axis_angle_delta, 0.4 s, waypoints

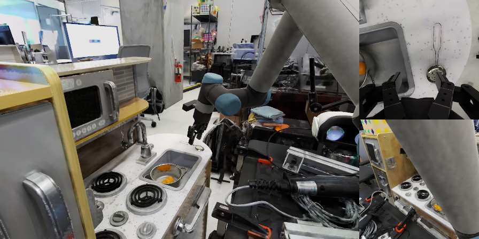R 585 -309 73, 25 -5 -97, -20 -98 0, 56. Camera 291 439 482, 42 -83 -37, -89 -45 0

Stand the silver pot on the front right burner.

position: 5.3 12.8 -3.9; rotation: 0.23 0.23 0.95 20.6; gripper: 5.6
